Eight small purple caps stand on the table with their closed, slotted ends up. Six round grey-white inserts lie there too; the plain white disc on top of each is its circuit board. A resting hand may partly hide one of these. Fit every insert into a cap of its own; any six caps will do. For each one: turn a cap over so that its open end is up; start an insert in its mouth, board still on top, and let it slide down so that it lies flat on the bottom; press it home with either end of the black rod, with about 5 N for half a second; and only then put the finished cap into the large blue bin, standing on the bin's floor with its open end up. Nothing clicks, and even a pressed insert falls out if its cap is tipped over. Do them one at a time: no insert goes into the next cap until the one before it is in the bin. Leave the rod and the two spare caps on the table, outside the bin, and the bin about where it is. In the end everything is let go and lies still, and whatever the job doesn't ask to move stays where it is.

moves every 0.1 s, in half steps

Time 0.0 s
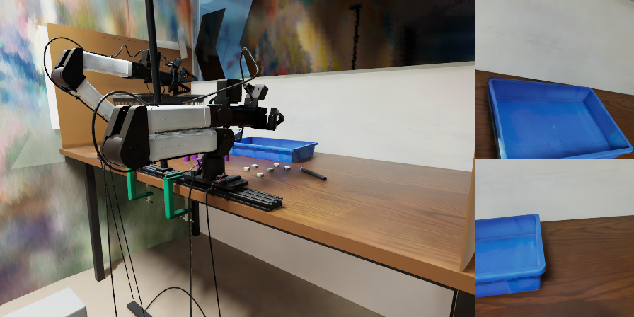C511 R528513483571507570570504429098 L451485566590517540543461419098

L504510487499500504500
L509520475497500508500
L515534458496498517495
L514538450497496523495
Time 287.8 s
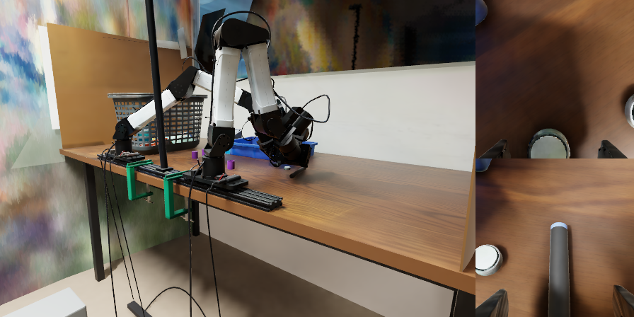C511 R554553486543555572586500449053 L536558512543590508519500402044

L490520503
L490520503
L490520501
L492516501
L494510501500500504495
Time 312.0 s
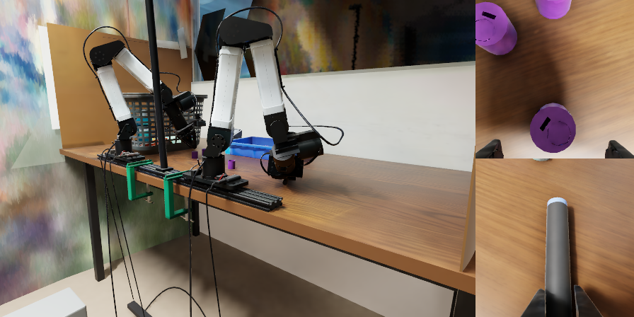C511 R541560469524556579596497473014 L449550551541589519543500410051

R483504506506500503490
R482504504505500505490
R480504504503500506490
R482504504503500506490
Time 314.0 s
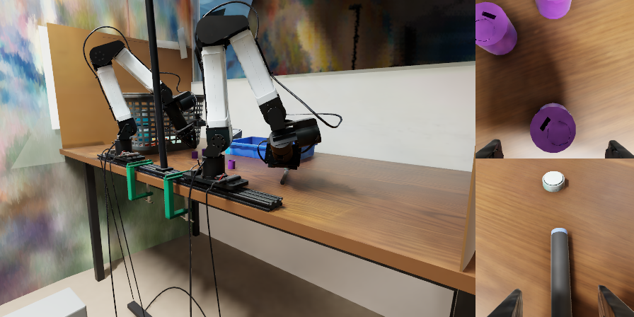C511 R539549470524555580596499472038 L449550551541589519543500410051

R486420536497506490500
R481452529498506498500
R461478529497512510505
R448490537496516515505
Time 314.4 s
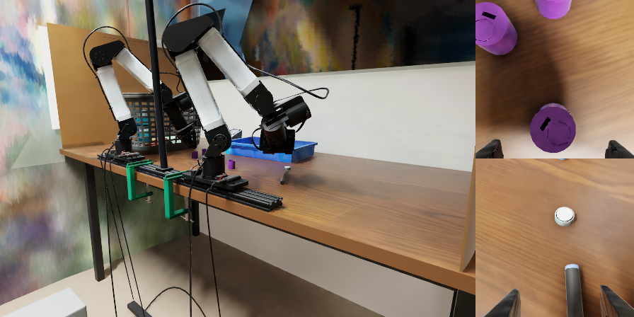C511 R536542475527555579596495471040 L449550551541589519543500410051

R461490527497514510500
R463494525496522513505
R454500532492526515505
R463500525494522513500
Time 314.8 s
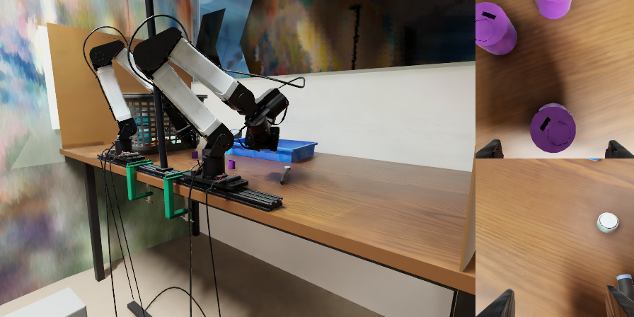C511 R525541482526559577595498469046 L449550551541589519543500410051

R470500520494532515505
R461508523490536517505
R472504516494532513500
R482502514493542511506
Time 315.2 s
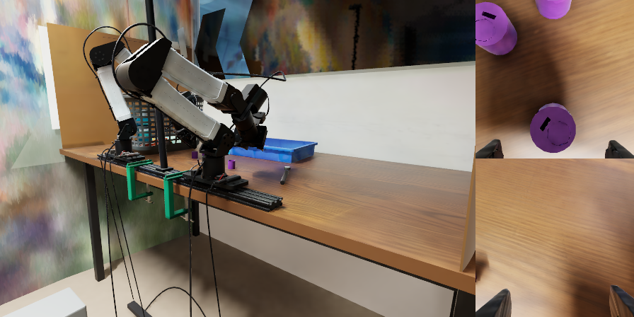C511 R515541488527564572592503462052 L449550551541589519543500410051

R470506520490544513506
R480502517493538509500
R492492517495548507507
R485484526493552505507
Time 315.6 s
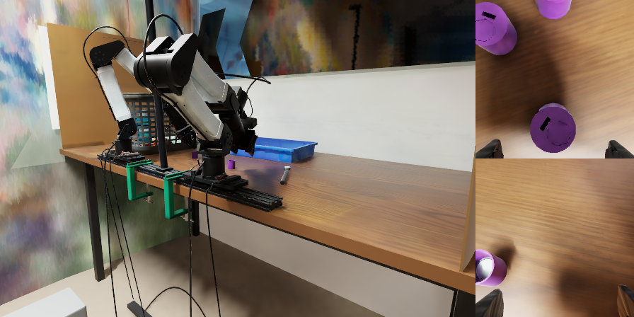C511 R505547490527574561588506453060 L449550551541589519543500410051

R473476540495552505500
R480464547500558504500
R488464546504558503500
R488464546509556505500
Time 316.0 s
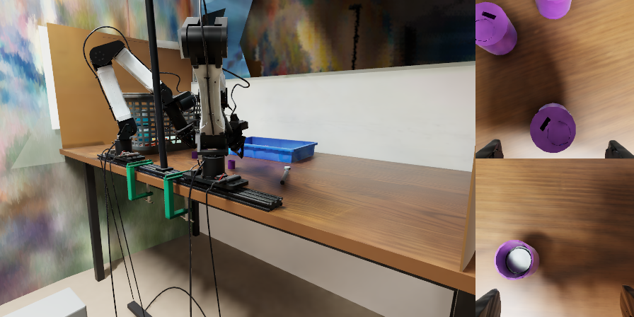C511 R497549494534583544578502437061 L449550551541589519543500410051

R489468544509550505500
R487470542509546507500
R489472540511540507500
R489476540511536507500
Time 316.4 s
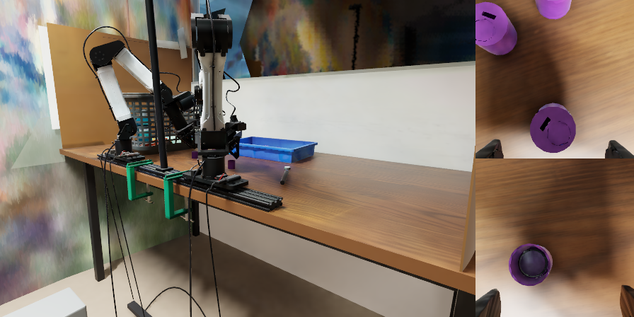C511 R495550496538587532563501423061 L449550551541589519543500410051

R490480535511530507500
R492482533509526505500
R492484531508520503500
R492486531510516503500
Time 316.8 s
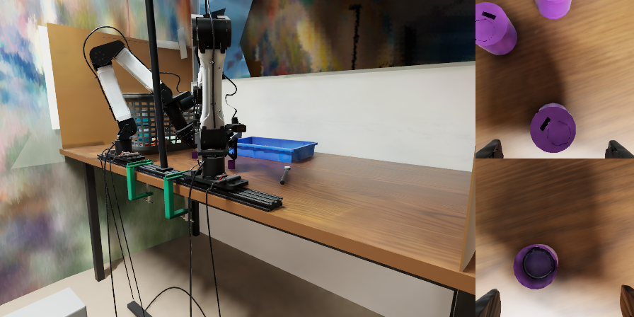C511 R493551497539589525554500416061 L449550551541589519543500410051

R494488529510512501500
R495488527512508500500
R495484527512504500500
R495480525512500499500
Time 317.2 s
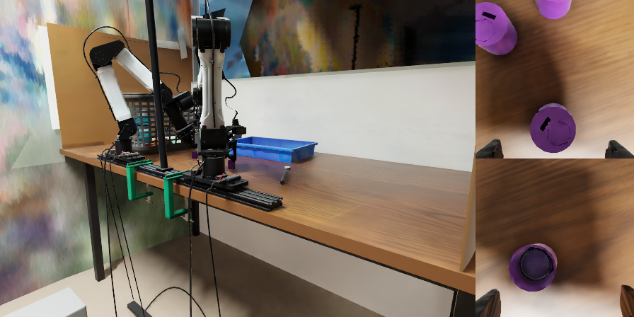C511 R493553497539589522549500413061 L449550551541589519543500410051

R495480527510500499500
R495480527510500499500
R495480527510500499500
R495478527512498499500
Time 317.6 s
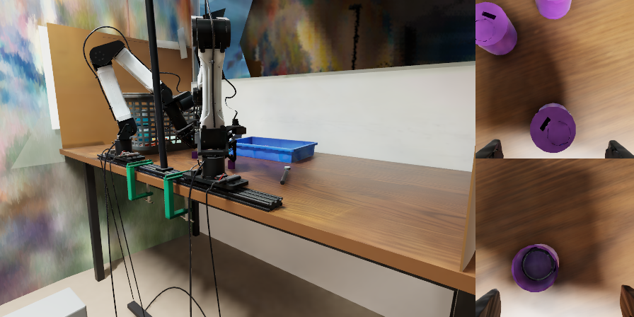C511 R493553497539589523549501413061 L449550551541589519543500410051

R497480523510498499500
R498486516508500497500
R500488512506500497500
R503492508
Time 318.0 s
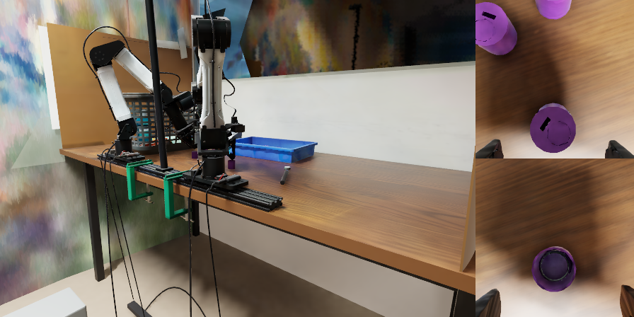C511 R492551499539588525549503413061 L449550551541589519543500410051

R504494503
R502496502
R502496502
hold
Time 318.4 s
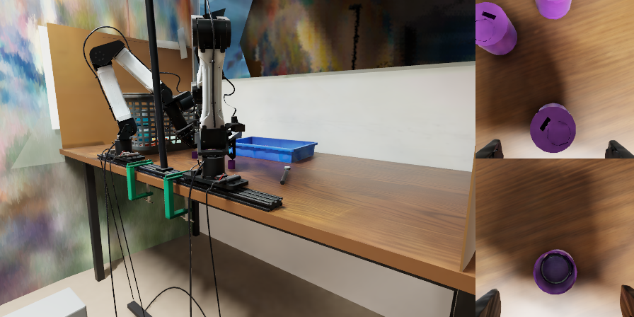C511 R493551500540588526549503413061 L449550551541589519543500410051

hold
hold
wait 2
R505508505
R511518509
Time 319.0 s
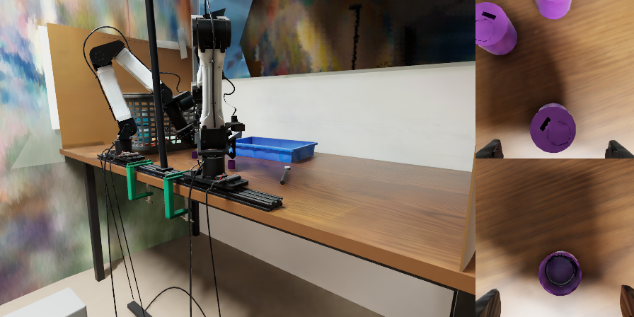C511 R492550501540587528549506413061 L449550551541589519543500410051

R511524507496498499500
R512534497488498498500
R509536491484498498500
R509534491486498500500
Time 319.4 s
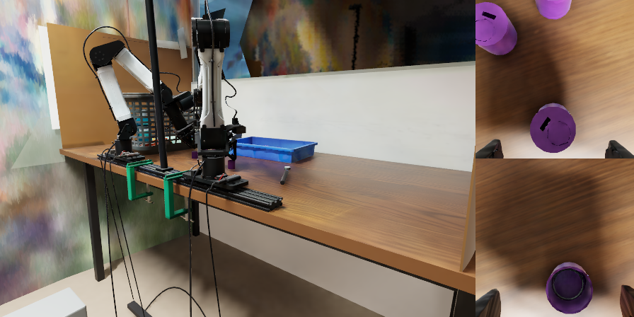C511 R493553503540587527549504413061 L449550551541589519543500410051

R507528493488498500500
R503526494488498500500
R501528494488498500500
R501526496490500501500
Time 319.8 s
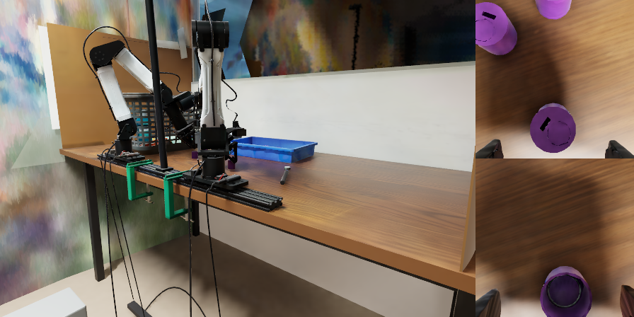C511 R494556503541588524550501413061 L449550551541589519543500410051

R501522496492500501500
R501518494494500501500
R501516494
R503514492
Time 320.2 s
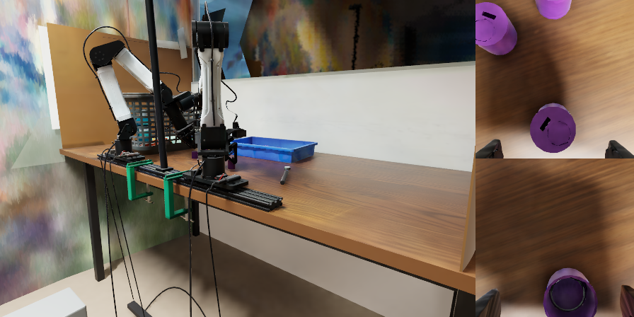C511 R494556503541588524550501413061 L449550551541589519543500410051

R503516492494500501500
R503516490494500501500
R501514490494498501500
R501512490
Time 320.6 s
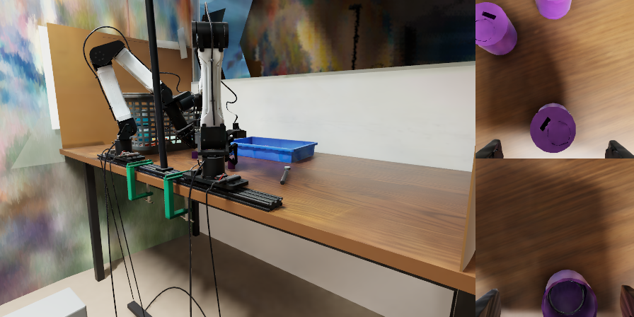C511 R494557503541588523549500413061 L449550551541589519543500410051

R501510492496498500495
R499510490496500500495
R499510490496500500490
R499508490496500502490
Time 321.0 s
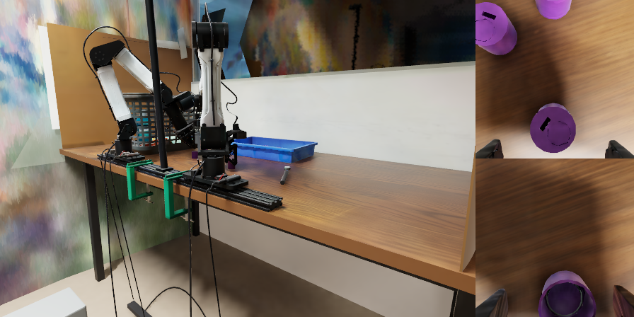C511 R495558502541588522550499413052 L449550551541589519543500410051

R499504494498500502490
R500502496500500500490
R500500498500500500490
R500498500500500500490
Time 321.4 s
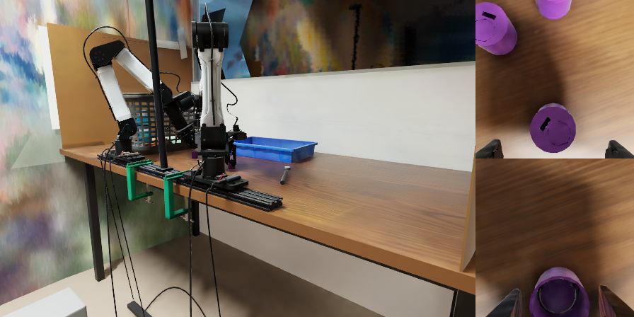C511 R494559502541589521550498413037 L449550551541589519543500410051

R500498502500500500490
R498498502500500500490
R500498502500500500490
R500498502500500500490
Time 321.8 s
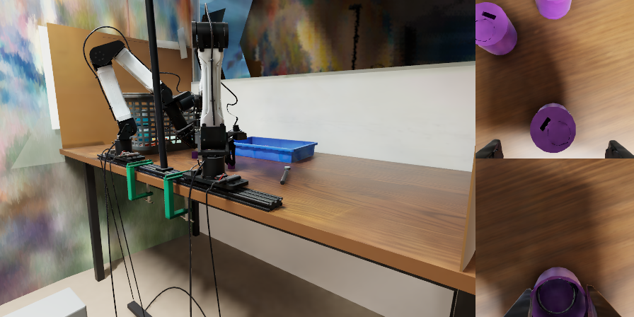C511 R494559502541589521550498413026 L449550551541589519543500410051

R500498502500500500491
R498498502502500500495
R498498502502500500495
R498470514506500501495 L504508501
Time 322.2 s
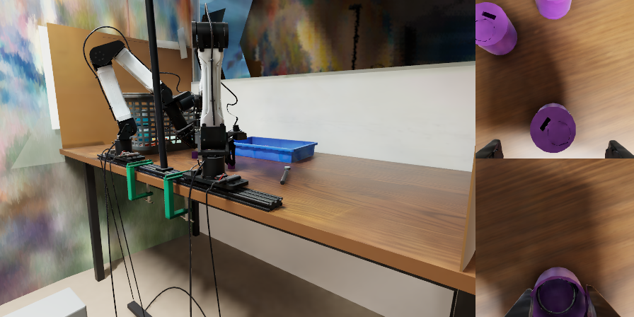C511 R494559501541589521550498413026 L449550551542589519543500410051

R497442527512500500505 L507516505498500502500
R494436533516500502500 L504518503
R499420538516500502500 L500526502497500506500
R503414528510500501500 L502522504
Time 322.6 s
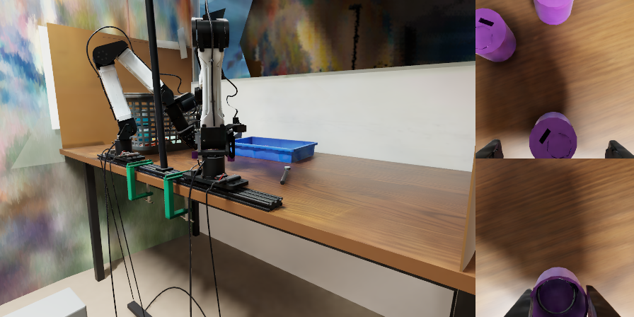C511 R494550503540589523550500413026 L450551552542589520543500410051

R505422528510500501500 L500522502497500506500
R515424542510496501500 L496524500495500509500
R528428547504494500500 L498524500495500509500
R537436558502490500500 L500520500497500506500
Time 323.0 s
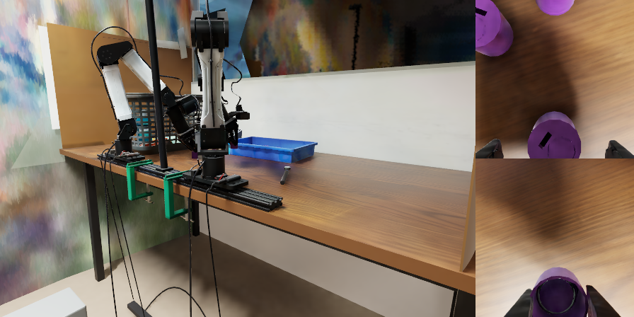C511 R498539509540588526549503413026 L450554552539590518543500410051

R538450562500488500500 L502518502497500506500
R540470560496484499500 L504516503
R542478559494482499500 L504518503
R544484561494478499500 L506510503
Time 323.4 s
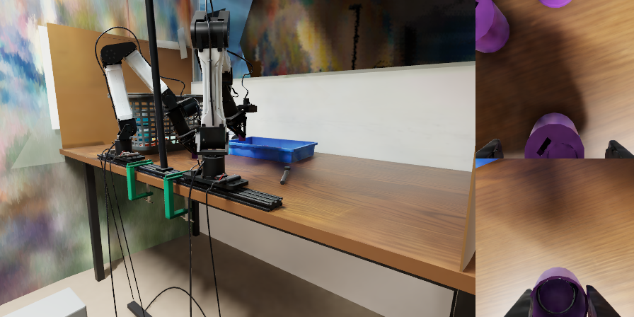C511 R506534518540588526553501415026 L450556552537591517543500410051

R544486563494476501500 L502508502
R542490565496476500500 L502508502
R543492571498474500500 L502508502
R542492575500474500500 L500508500
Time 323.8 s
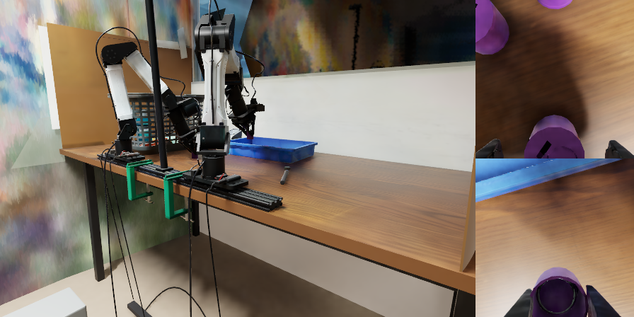C511 R513534526537589526560498420026 L450557552537591517543500410051

R544490579500472500500 L500508500
R542490581502472500500 L500506502
R544492581502472500500 L502504502
R542496579502472500500 L502502502
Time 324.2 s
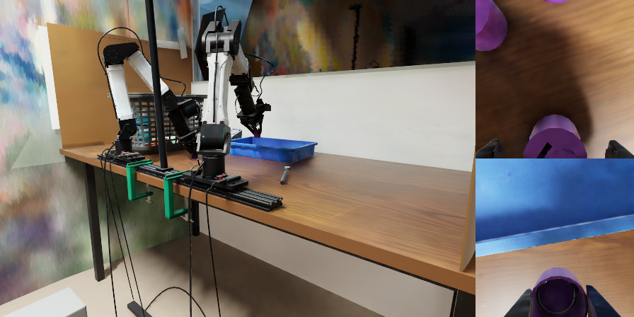C511 R521534537534590528568497427026 L450558552536592517543500410051

R544500579502470502500
R542504579504470501500 L502500502500500500495
R542508579504472501500 L502500502500500500495
R542514577504472500500 L502498502500500500490
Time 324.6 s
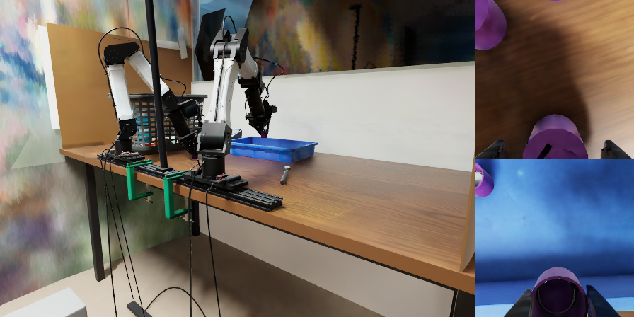C511 R530536550530590532577497437026 L450558552536592517543500410045

R540520578502472500500 L502498502500500498490
R539530572502474502500 L504496501500500498490
R537536568502474502500 L502498500500500500490
R529544555502476502500 L502498500500500500490
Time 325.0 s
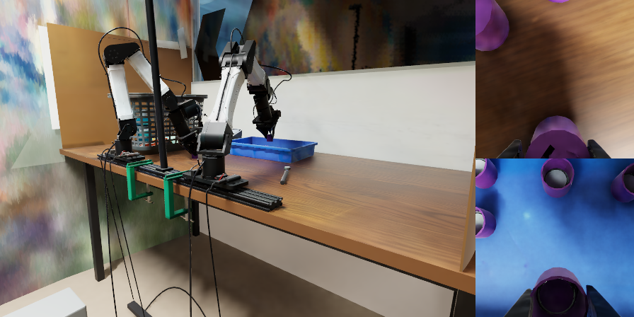C511 R537542560526590535584497446026 L450558552536592517543500410029

R522546548502476502500 L502498500500500500490
R513542539504478501500 L502498500500500500490
R510536535504478501500 L502498500500500500491
R505530528504482501500 L502498500500500500495
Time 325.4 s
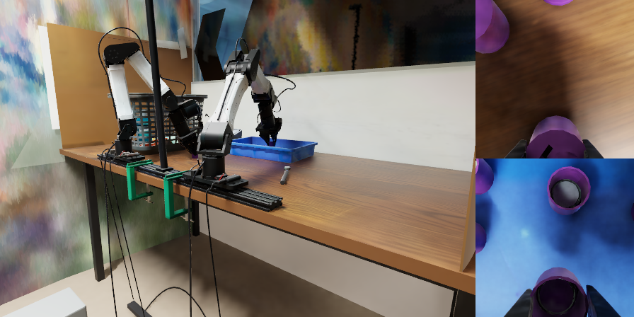C511 R539551564522590536589497454026 L450558552536592517543500410025

R505526524504484501500 L500500498500500500495
R502522520504486501500 L500500498500500500495
R502520516504488501500 L500500498500500500505
R502520514504490501500
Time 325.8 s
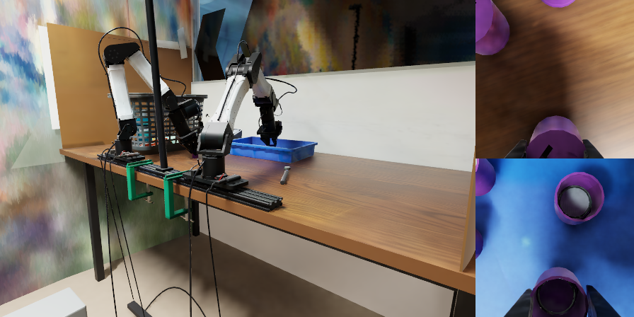C511 R540554566520590538591497459026 L450558552537591517543500410025

R501520510504494501500
R499526506
R498534500
R495542495497498504500
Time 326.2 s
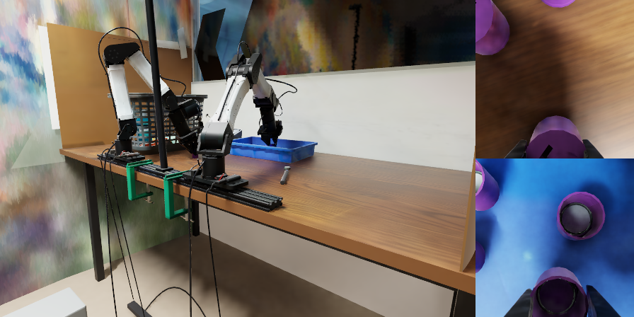C511 R541553568521588541592497460026 L450558552537591517543500410025

R493544493497498504500
R493538495497498504500
R495530495497498504500
R496524497497498504500
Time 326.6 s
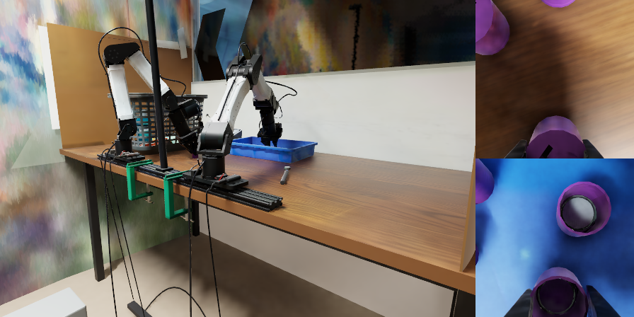C511 R541556568521589541592497460026 L450558552537591517543500410025

R496522497
R496522497
R496520497
R496516499
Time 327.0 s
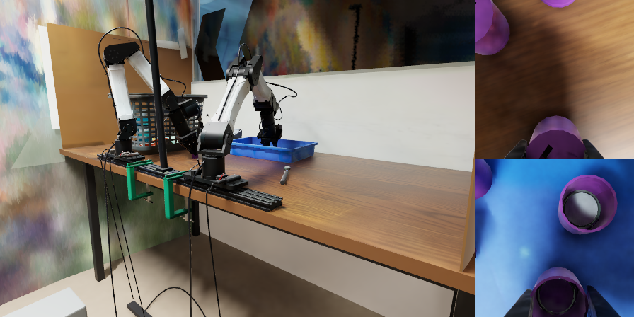C511 R540558567520590540592497461026 L450558552537591517543500410025

R498510498
R500504500
R500504500
R498504500
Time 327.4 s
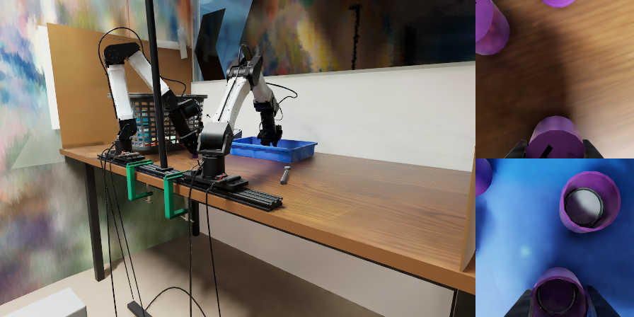C511 R540558567519590540592498461026 L450558552537591517543500410025

R498504500
R498504498
R500504500
R500504498
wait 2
R498504500
R500502500500500500529 L509472505503500496500
R500500500500500500529 L517444510505500491500
R500496500500500500516 L526434515506500487500
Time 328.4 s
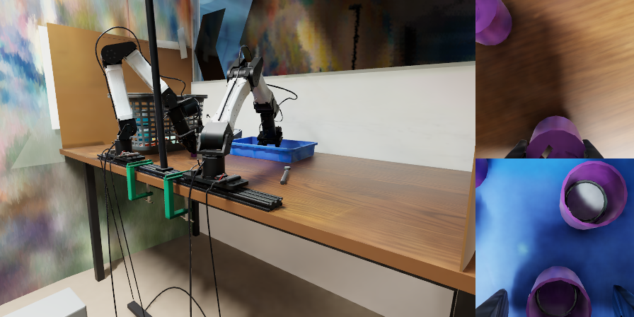C511 R540560567519590539592498461053 L450555552536592517544499410025

R500488502 L538416515496498484500
R502484504 L535414504482496488500
R502484504 L535424504480494486500
R506448515508500497500 L552418498473492481500
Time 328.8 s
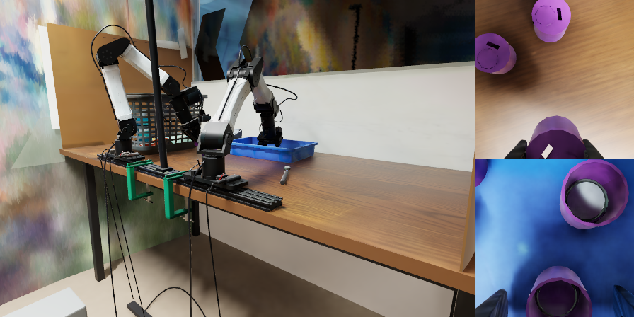C511 R540560567518590539592498461054 L453543552538592512546492411025

R511412525511500495500 L559414487464490484500
R514378531513500494500 L572414483456488485500
R515352536517500494500 L578426480450486486500
R502352516520500498500 L570446479448486488500
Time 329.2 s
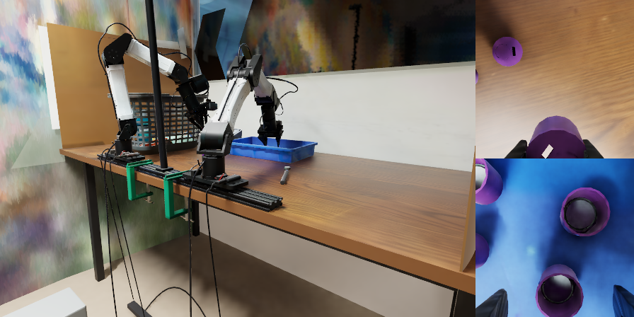C511 R540552568518591538592498461054 L463530550542590496550472418025

R491356495522500499500 L564456480448486488500
R486370488522500501500 L550466484459488491500
R476382469523500505500 L554466481457488491500
R466402454524500511500 L560460478450486490500
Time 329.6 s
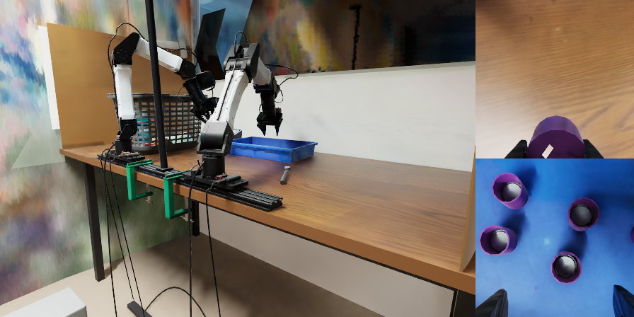C511 R537538565515588545593503463054 L471524546546586480554454429025

R459414447528502517500 L570456479444486489500
R457412447535502520500 L572454477442484489500
R453414445539502523500 L570454477440484489500
R451418444539502525500 L566454478440484489500
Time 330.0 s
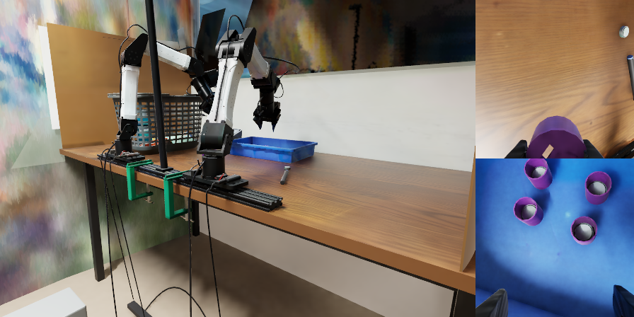C511 R532531556508582557592517463054 L482518543553576463556436448025

R446424440542500529500 L558458481438484490500
R444428440542500531500 L552462483438484490500
R442426441544500533500 L547466488440484487500
R440424443547498534500 L541468489440484487500
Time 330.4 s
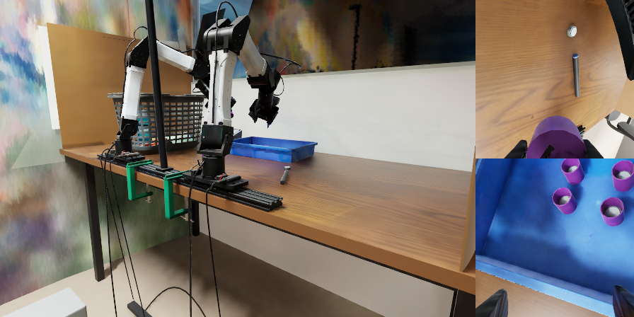C511 R525524546499568573588536468054 L490512540561561450555421472025

R440422443549498536500 L531474490438484490500
R440426441547498536500 L521486487435486494500
R441432445545496539500 L508502485432488501500
R443436449543496539500 L504504483430488503500
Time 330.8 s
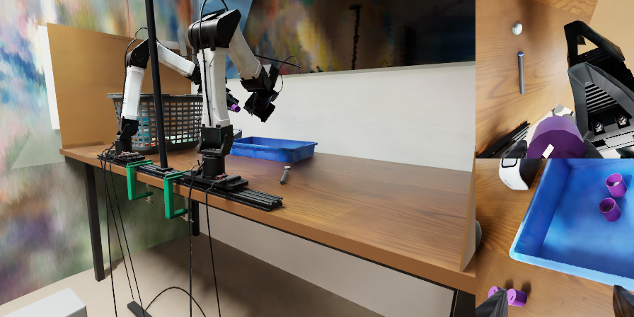C511 R518515538490545589581555481054 L496507540572540443546411496025

R448446456541496539500 L500504484430490505500
R451452462539496539500 L496502484430490507500
R456462469535494540500 L494498485431490509500
R460470473533494540500 L492498485431492513500
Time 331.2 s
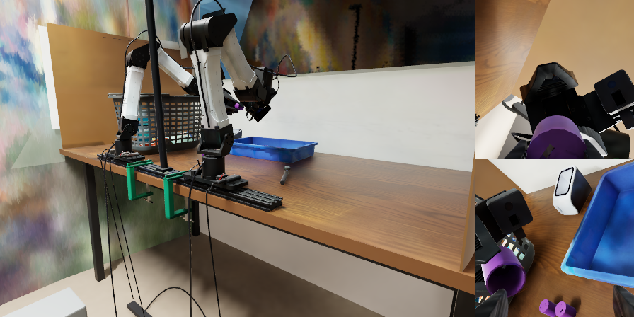C511 R512508534484519597573568499054 L499504539578518440536409520025

R465476480529496537500 L486504488442496519500
R470488486523496537500 L487516490457500524500
R475498493517498536500 L489522493472502520500
R478502499512498535500 L491520495483502512500
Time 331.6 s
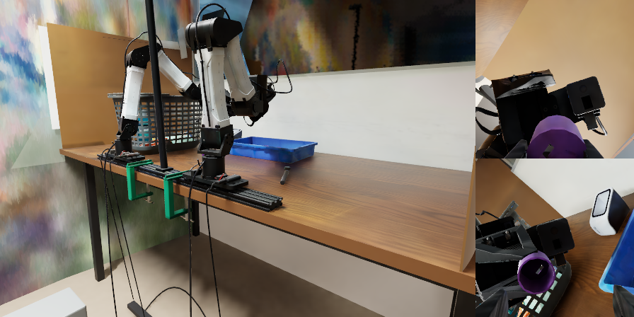C511 R509505532482501598566574511054 L499503538579512439541416536025

R476500505510498531500 L492520497491502507500
R481500508509498525500 L492520497493502507500
R487500512506502519500 L494516499497502504500
R492500513502502516500 L496512500
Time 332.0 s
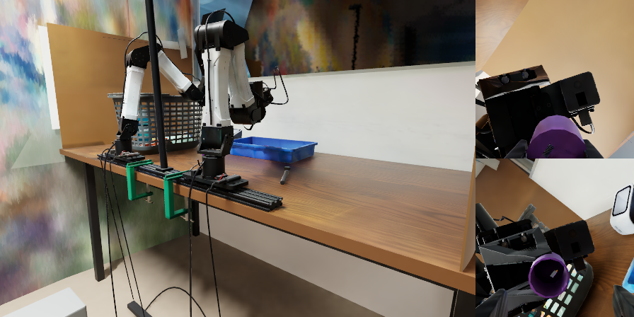C511 R505506533479493598557580518054 L498503537578512438543419539025

R493496509501504510500 L498512502
R497490506503504506500 L500510502
R499488504504504503500 L500506502
R498488502
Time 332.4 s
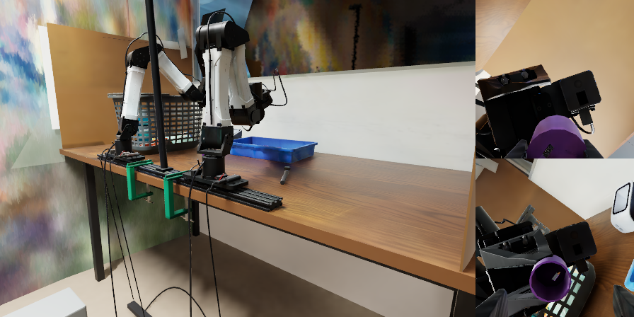C511 R505506534480493598555582517054 L498505537578512438544420540025

R498488502
R498488502
R498488500
R498490500
